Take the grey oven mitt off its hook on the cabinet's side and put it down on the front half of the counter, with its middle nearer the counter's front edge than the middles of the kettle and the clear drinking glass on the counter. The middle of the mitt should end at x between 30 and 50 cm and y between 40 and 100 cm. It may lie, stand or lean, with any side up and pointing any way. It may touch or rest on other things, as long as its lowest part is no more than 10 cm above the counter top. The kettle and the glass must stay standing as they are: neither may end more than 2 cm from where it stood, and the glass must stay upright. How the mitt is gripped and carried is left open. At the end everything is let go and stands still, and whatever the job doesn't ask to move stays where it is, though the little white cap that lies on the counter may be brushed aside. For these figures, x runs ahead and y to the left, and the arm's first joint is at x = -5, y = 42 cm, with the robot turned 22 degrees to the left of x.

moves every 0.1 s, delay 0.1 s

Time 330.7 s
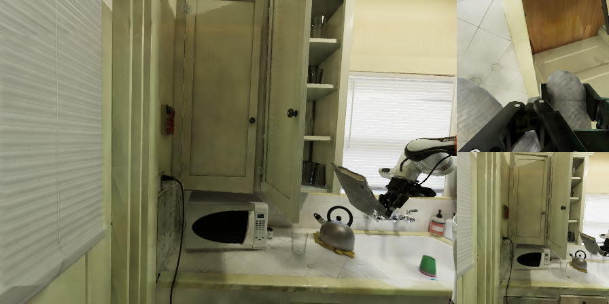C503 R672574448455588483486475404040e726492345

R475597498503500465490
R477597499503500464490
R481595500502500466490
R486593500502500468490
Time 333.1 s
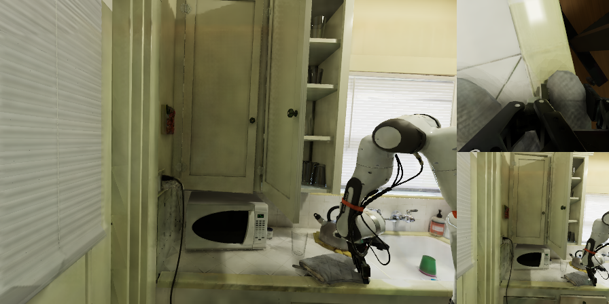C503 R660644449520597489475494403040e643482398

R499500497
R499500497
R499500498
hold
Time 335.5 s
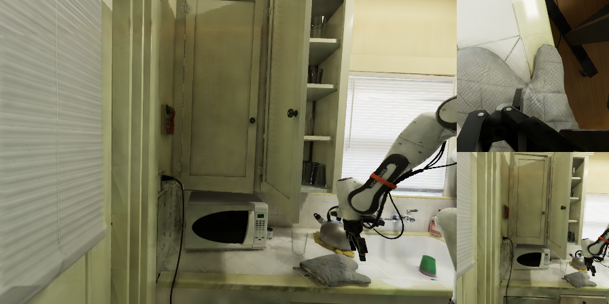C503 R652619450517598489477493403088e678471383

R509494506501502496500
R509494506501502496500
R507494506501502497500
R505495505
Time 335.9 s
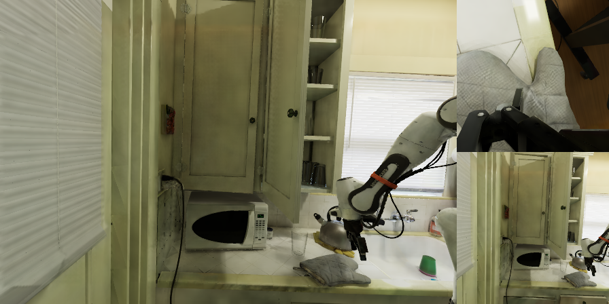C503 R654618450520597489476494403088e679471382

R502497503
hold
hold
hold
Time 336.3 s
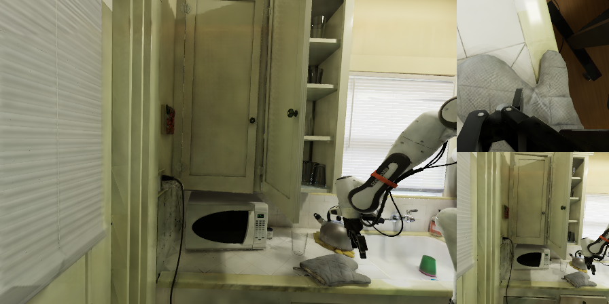C503 R654617451521597489475495403088e680471382

hold
hold
hold
hold
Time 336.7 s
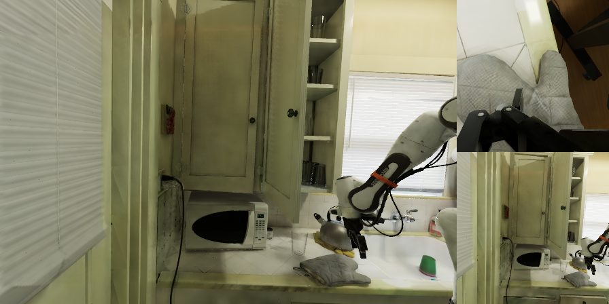C503 R654617451521597489475495403088e680471382

hold
hold
hold
hold
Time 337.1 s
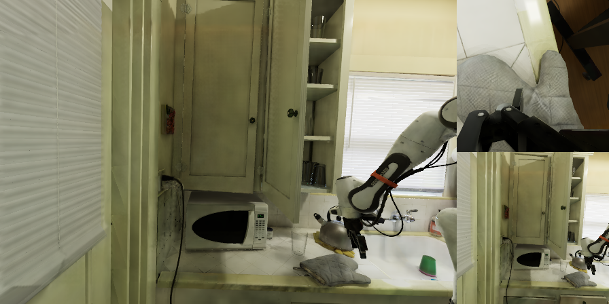C503 R654617451521597489475495403088e680471382

hold
hold
hold
hold
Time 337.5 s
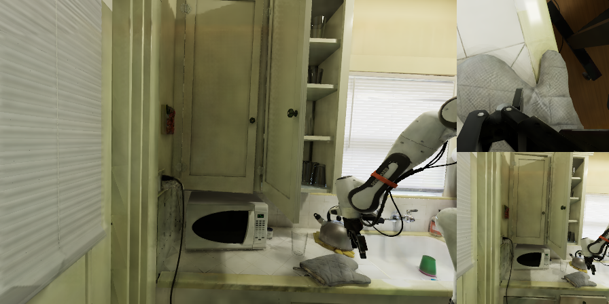C503 R654617451521597489475495403088e680471382

done
